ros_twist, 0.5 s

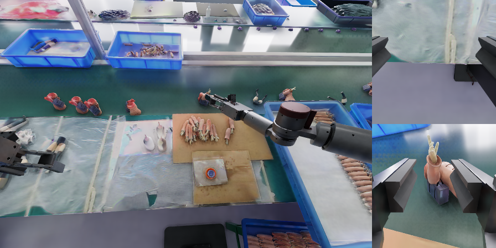R 674 -51 45, 82 40 -41, 28 -90 -33, 35. L 328 462 151, 3 -2 -100, 3 -100 3, 82. Camera 205 115 563, 53 -6 -85, -5 -100 4

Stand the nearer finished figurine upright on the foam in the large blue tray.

right_twist: {linear: {x: 0.036, y: 0.011, z: -0.042}, angular: {x: -0.04, y: -0.01, z: 0.01}}
right_gripper: {position: 0.036}
left_twist: {linear: {x: 0.000, y: 0.000, z: 0.000}, angular: {x: 0.00, y: 0.00, z: 0.00}}
left_gripper: {position: 0.082}
